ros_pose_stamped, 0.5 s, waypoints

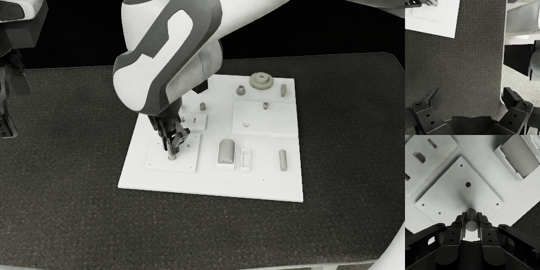R 446 45 57, -8 -5 -100, -82 -57 10, 15. L 323 255 296, -4 -1 -100, -100 -1 4, 85. Camera -124 14 706, 67 -4 -74, -8 -100 -1
right_pose: {position: {x: 0.4462, y: 0.0447, z: 0.0571}, orientation: {x: 0.885, y: -0.463, z: -0.023, w: 0.042}}
right_gripper: {position: 0.0151}
left_pose: {position: {x: 0.3226, y: 0.2555, z: 0.2956}, orientation: {x: 0.710, y: -0.704, z: -0.009, w: 0.019}}
left_gripper: {position: 0.0849}

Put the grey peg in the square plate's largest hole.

right_pose: {position: {x: 0.4491, y: 0.0465, z: 0.0535}, orientation: {x: 0.885, y: -0.463, z: -0.024, w: 0.043}}
right_gripper: {position: 0.0000}
